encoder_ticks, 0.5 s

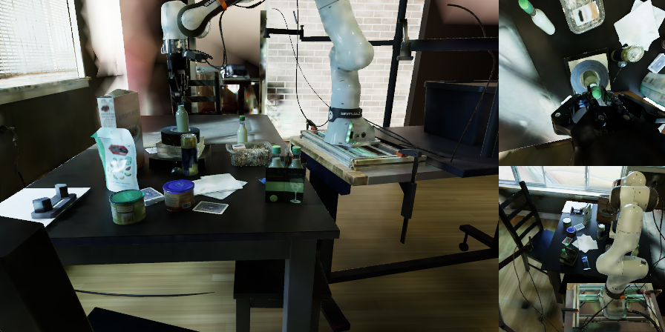R joints -8 24 -6 -100 3 123 10, 631 -150 255, -2 1 -100, 42 91 0, 26. Camera 649 1162 402, -21 -93 -32, -98 22 0
1956,2325,1978,910,2080,3442,2167,26

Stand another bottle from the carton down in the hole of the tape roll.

1954,2341,1980,893,2083,3491,2159,0
